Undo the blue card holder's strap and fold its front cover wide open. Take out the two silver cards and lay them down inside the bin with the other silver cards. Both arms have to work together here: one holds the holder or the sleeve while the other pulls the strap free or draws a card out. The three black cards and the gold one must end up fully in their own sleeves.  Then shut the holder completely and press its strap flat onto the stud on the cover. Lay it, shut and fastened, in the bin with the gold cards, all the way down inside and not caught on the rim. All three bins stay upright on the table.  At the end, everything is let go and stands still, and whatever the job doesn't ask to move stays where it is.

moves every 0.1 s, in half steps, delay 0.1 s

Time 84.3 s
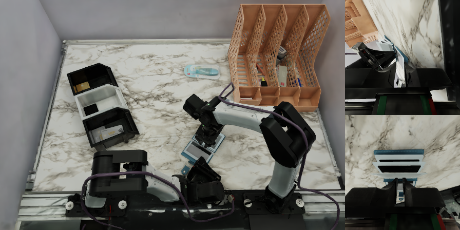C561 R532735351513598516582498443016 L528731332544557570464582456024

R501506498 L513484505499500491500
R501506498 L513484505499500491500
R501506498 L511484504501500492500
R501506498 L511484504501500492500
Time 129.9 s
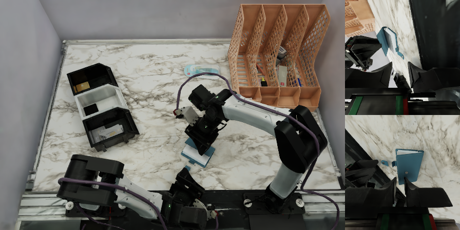C561 R526723339465592483551534579025 L511727318542555572471584454049

R512566532512500489490
R512566532512500489490
R512566532512500489490
R512568532512500489490
R512568532512500489490
R511566534512500489490
R511566534512500489490
R511566534512500489490
R512568532512500489490
R500500500500500500490 L500500500
hold
R502504501
R504506501
R502506501
R504506501
R504506501
R502506501
R502506501
R504506501
R501506503
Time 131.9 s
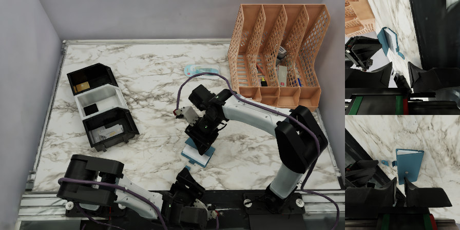C561 R526723338464592483550534579024 L511727318542555572471584454049

R502508501
R504508501
R503508503
R504508501
R501508503
R503508503
R503508503
R503508503
R499506497502502494515
R494504492505502493515
R490502486505502491528
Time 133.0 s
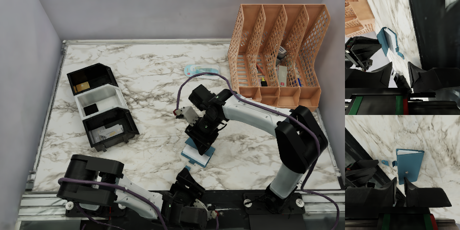C561 R526723339465592484550534580030 L511727317542555572470584454049

R485498482507504492516
R480494478507504492525
R479490480509504493515
R485496488506504496511
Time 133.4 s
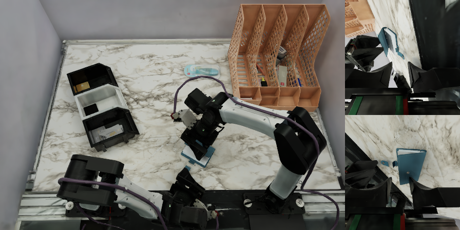C561 R525724336469594486552529580060 L511727317542555572470584454049

R488502498507504498500
R492506504504506501500
R494512506504504501500
R495514507
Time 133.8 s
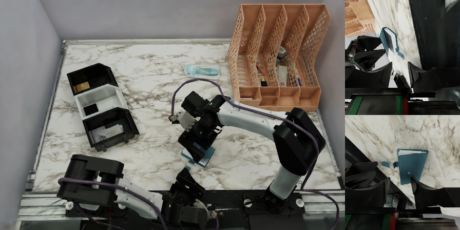C561 R524724335471595488553527581066 L511727317542555572470584454049

R497516509
R499518510
R499520508
R504516514502502501485
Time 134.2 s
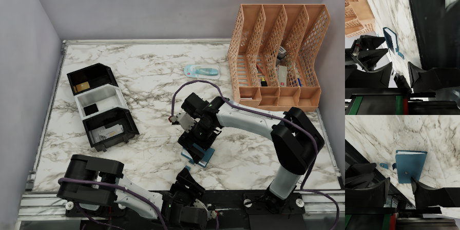C561 R524727336471595488553526581066 L511727317542555572470584454049

R507512522502502501485
R508510524502500501473
R510508527501500503483
R508506524501498503473
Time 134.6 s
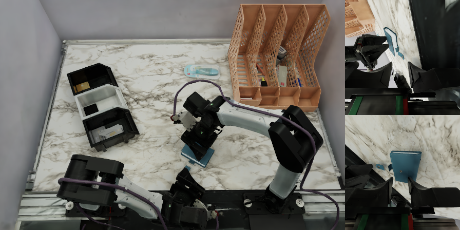C561 R526729338471595488554526580042 L511727317542555572470584454049

R508504524501498503484
R508506526504498501476
R506504525502498501487
R505504523502498501491
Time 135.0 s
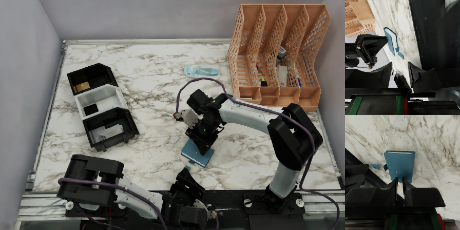C561 R528730341471595488554527580011 L511727317542555572470584454049

R498500516
R497500514
R497504514
R499510515
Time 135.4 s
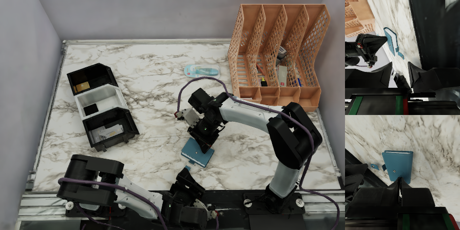C561 R529730341470594487554528579003 L511727317542555572470584454049

R502514513
R504518512504498495500
R506522513505498493500
R509526512503498492500
R509526512503498492500
R509524512503498492500
R509524512503498492500
R509524512505498493500
R509524512505498493500
R509524510503498492500
R509524510503498492500
R509524512503498492500
R509524510503498492500
R509524512505498493500
R509524512505498493500
R509524512505498493500
R509526510503498492500
R509524512503498492500 L502502505
R509524512503498492500 L506504508
R509524510505498493500 L510506514501502498500
R509524510505498493500 L511510517
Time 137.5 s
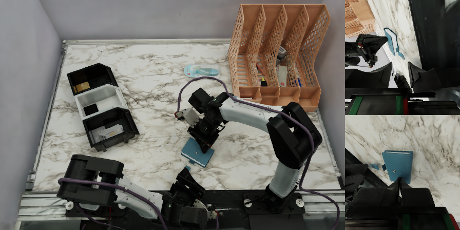C561 R529730341470594487554529579003 L512727318543555572470584454049

R509524512503498492500 L507512515
R509524510503498492500 L500514511
R509524512505498493500 L502516513
R509524510505498493500 L501518522
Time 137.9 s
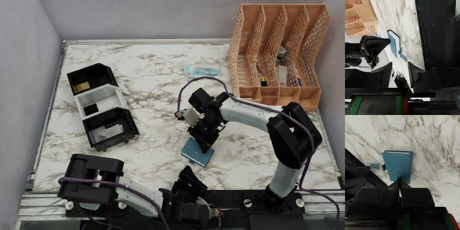C561 R529730341470594487554529579003 L514726319545553572472585455049

R509526510503498492500 L503518527
R509526510503498492500 L505516527
R509524512505498493500 L506508519
R509524510505498493500 L504498512
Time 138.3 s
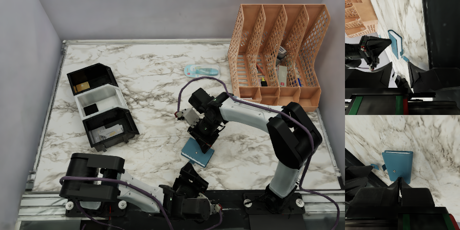C561 R529730341470594487554529579003 L515726322544553572472585454049

R509524512505498493500 L505490510
R509524510505498493500 L509482512
R509524510503498492500 L512480521
R509524512505498493500 L515480529
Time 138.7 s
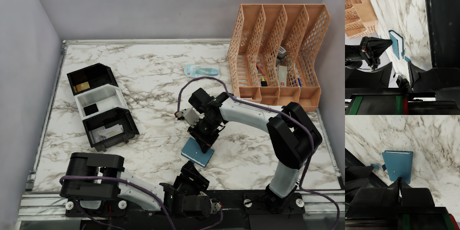C561 R529730341470594487554529579003 L515725324544554572471584455049

R509524512505498493500 L520484534
R509524512505498493500 L523488538
R509524512505498493500 L525486536
R509524512505498493500 L528486535
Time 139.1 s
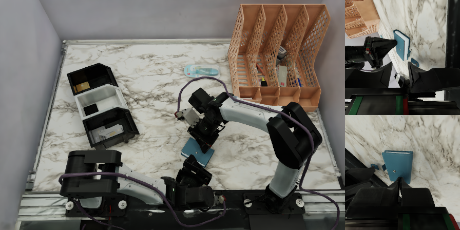C561 R529730341470594487554529579003 L517722329542554573470584454049

R509524512505498493500 L524490523
R509524512505498493500 L524494521499504497492
R509524510503498492500 L523498519499504497492
R509524510505498493500 L521498520498502499493
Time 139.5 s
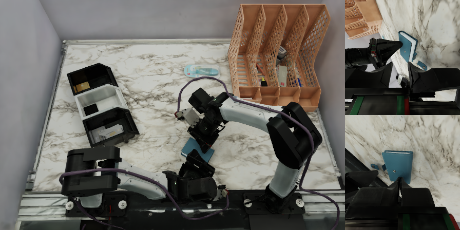C561 R529730341470594487554529579003 L520720332543554572470584455045

R509524512505498493500 L519500517
R509524512505498493500 L518506515498502499492
R509524510503498492500 L516514516498502499493
R509524512505498493500 L514520520497502501495
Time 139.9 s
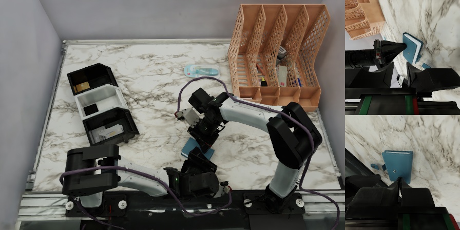C561 R529730341470594487554529579003 L522719335544554572471584455037

R509524510505498493500 L515518518
R509524510505498493500 L514514514
R509524512505498493500 L514510507
R509524512505498493500 L513508505
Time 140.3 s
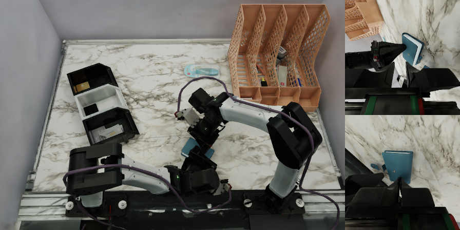C561 R529730341470594487554529579003 L522720337543555572469584454035

R509524512505498493500 L511508504
R509524512505498493500 L509508505
R509524510503498492500 L509510505
R509524512505498493500 L507508505
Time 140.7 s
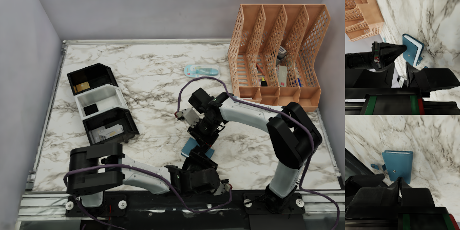C561 R529730341470594487554529579003 L523720337544555571470584454035

R509524512505498493500 L506504502
R509524512505498493500 L504500501
R509524512505498493500
R509524512503498492500
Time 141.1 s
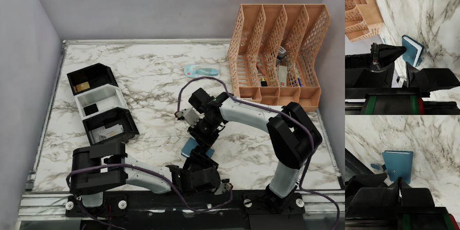C561 R529730341470594487554529579003 L524721337544555571470584454035

R509524512505498493500
R509524512505498493500
R509524512505498493500 L483500475502498501505
R509524510505498493500 L470496451502498501505
R509524512505498493500 L456498432502498501510
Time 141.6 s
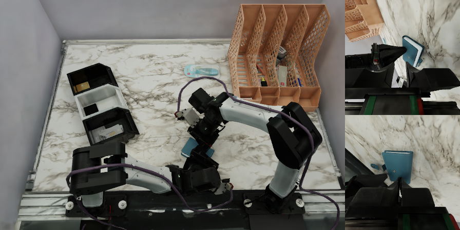C561 R529730341470594487554529579003 L524721337544555571470584454037

R509524512505498493500 L439498421501496503507
R509524512505498493500 L425502429501492503509
R509524512505498493500 L420508438503488503500
R509524512505498493500 L427520455503488503500
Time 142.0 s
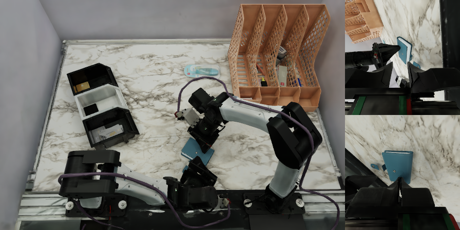C561 R529730341470594487554529579003 L521720325547555569470584454047

R509524510505498493500 L435530469504488506500
R509524510505498493500 L445536487505488504500
R509524512503498492500 L456538497505490504500
R509524510503498492500 L462540506506492506500
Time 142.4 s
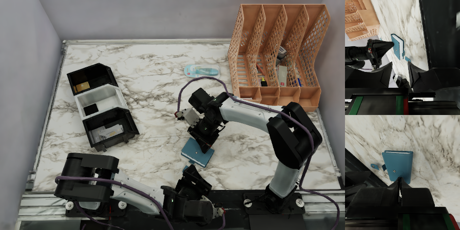C561 R529730341470594487554529579003 L517723319546555569471583453049

R509524512505498493500 L471536511507494505500
R509524512505498493500 L478522509506494502500
R509524510503498492500 L480512508506496500500
R509524512505498493500 L483506513506496502500
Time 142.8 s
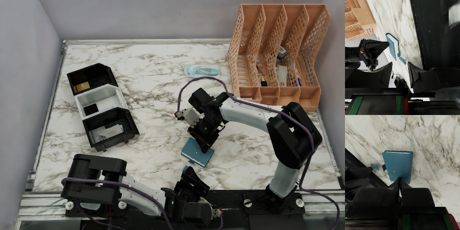C561 R529730341470594487554529579003 L516728319545556570471583453049

R509524510505498493500 L483506519505496504500
R509524512505498493500 L484508526506496506500
R509524512503498492500 L486508529506496506500
R509524510503498492500 L489510526506498506500
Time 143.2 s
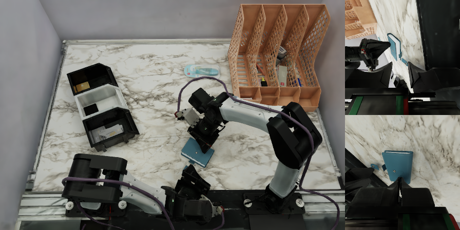C561 R529730341470594487554529579003 L517727321545555571473584452049

R509524510505498493500 L491510525504500508500
R509524510505498493500 L490510522504498508500
R509524510505498493500 L490510522502498505500
R509524510505498493500 L490502522503496503500
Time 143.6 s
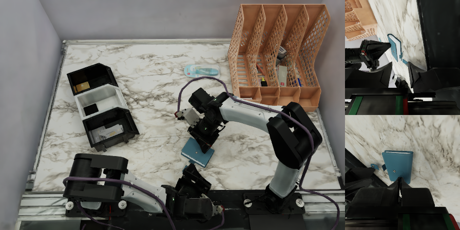C561 R529730341470594487554529579003 L517727321545555570470584454049

R509526510503498492500 L490494522504494501500
R507524509503498492500 L489486524502494501500
R507524509505498493500 L489478524502494501500
R507524509505498493500 L489480524502494501500
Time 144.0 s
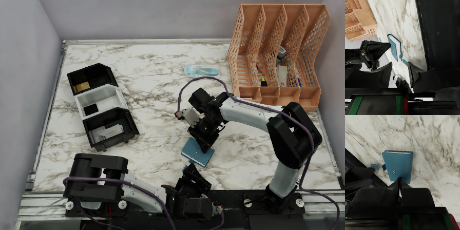C561 R529730341470594487554529579003 L517727321545555570469583454049

R507524509503498492500 L489480524504492499500
R507524509505498493500 L489480524506492500500
R507524509505498493500 L489480524508492501500
R507524509503498492500 L489480524508492501500
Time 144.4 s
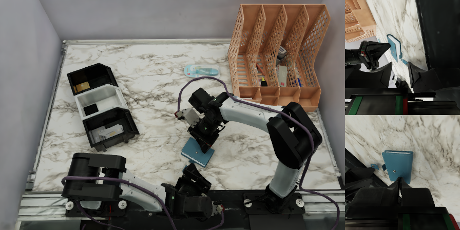C561 R529730341470594487554529579003 L517727322546557568469582452049

R509524510503498492500 L489480524508492501500
R507524509503498492500 L489480524508492501500
R507524509503498492500 L490480522507492498500
R508526507503498492500 L494480517507494498500
R508526507503496492500 L495480515507494498500
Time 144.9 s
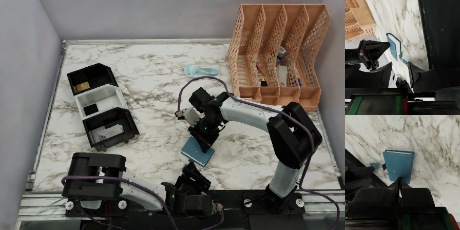C561 R529730342469594487554528579003 L517727323544557569468582452049

R508524507503498492500 L495480513508494496500
R507526505503498492500 L499482510508496496500
R507524505503498492500 L499484508505496498500
R507524505503496492500 L500488506505498498500
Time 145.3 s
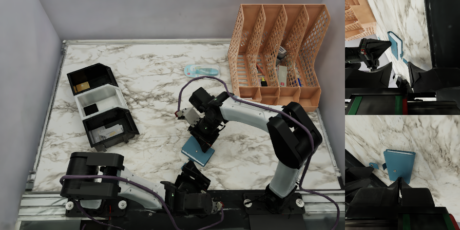C561 R529730342469594487554528579003 L516726324544556570469583453050

R507526505503498492500 L501494504
R509524505503498492500 L499496504
R507524505503498492500
R509524505503498492500
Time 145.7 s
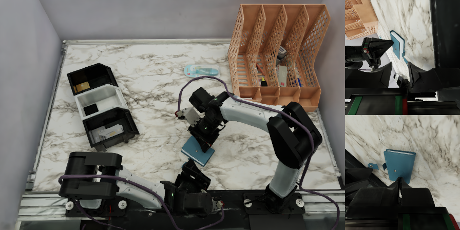C561 R529730342469594487554528579003 L516724324544555571470584454050

R507524505503498492500
R507524505503498492500 L500504500
R507524505503498492500 L500504500
R507524505503498492500 L498506499
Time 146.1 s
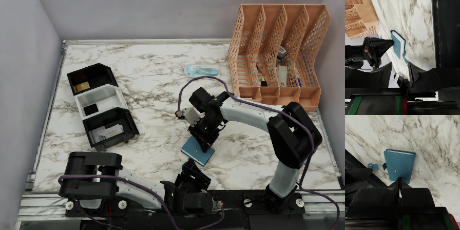C561 R529730342469594487554528579003 L516724324544554572470584454050

R509524505503498492500 L498506499
R507524505503498492500 L498506499
R507526505503498492500 L494506492500506500500
R507524505503498492500 L491506482498514499500
R509524505503498492500 L484512479498516499500
R509524505503498492500 L477526475495516502500
R507524505503498492500 L477536475495516507500
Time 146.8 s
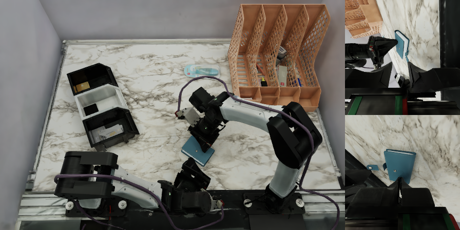C561 R529730342469594487554528579003 L516721325546551573473586457050

R507524505503498492500 L480542474493514508500
R507526505503498492500 L481542474493512508500
R509524505503498492500 L481542474491512507500
R507524505503498492500 L483544477491512507500
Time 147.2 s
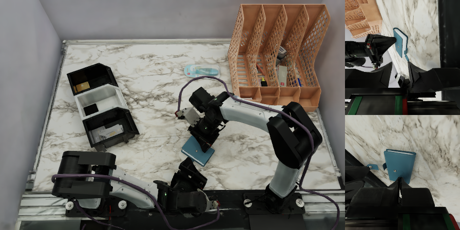C561 R529730342469594487554528579003 L514722325547550573472586458050

R507524505503498492500 L479548480491512507500
R507526505503498492500 L484546479491512507500
R509524505503498492500 L486542478491512507500
R509524505503498492500 L489540477489510507500
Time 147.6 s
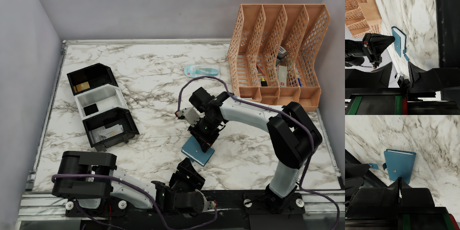C561 R529730342469594487554528579003 L513724326547550573472587459050

R507524505503498492500 L489540477489510507500
R507524505503498492500 L487542476490510509500
R507524505503498492500 L487542476490510509500
R507524505503498492500 L489538477490510509500
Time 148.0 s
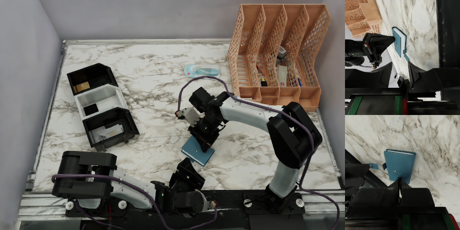C561 R529730342469594487554528579003 L512724326548550573472587459050

R507524505503498492500 L494532481491508507500
R507524505503498492500 L502522484492508504500
R509524505503498492500 L502512488493504502500
R509526505503498492500 L502506494
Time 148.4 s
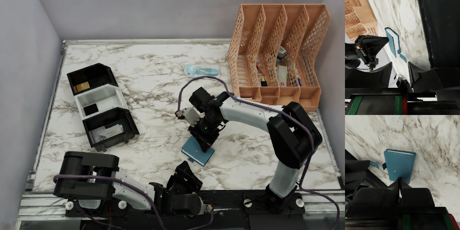C561 R529730342469594487554528579003 L511728324548554569467584458050

R509524505503498492500
R507524505503498492500
R507526505503498492500
R507524505503498492500
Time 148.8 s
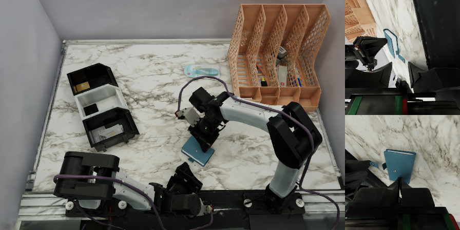C561 R529730342469594487554528579003 L511729323549555568467584456050

R507524505503498492500
R507524505503498492500 L499496502
R507524505503498492500 L499496502
R509526505503498492500 L502496501
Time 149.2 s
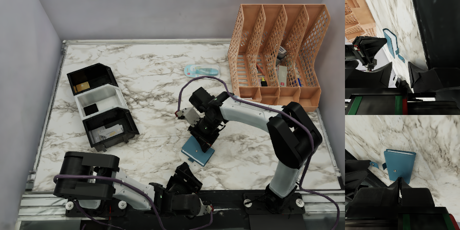C561 R529730342469594487554528579003 L511729323548555568466583456050

R509524505503498492500 L504494501
R509524505503498492500 L504494501
R507524505503498492500 L504494501
R507524505503498492500 L508494507
R507524505503498492500 L512496513
R507524505503498492500 L517496519
R507524505503498492500 L522498522
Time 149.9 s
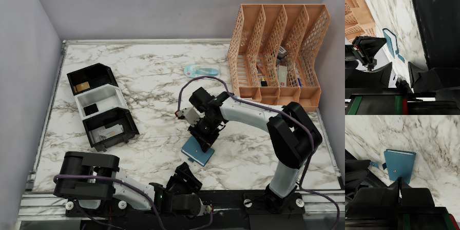C561 R529730342469594487554528579003 L511729323548555568466583456050

R507524505503498492500 L519498517
R507524505503498492500 L518498510
R509526505503498492500 L516490503
R509524505503498492500 L514484503
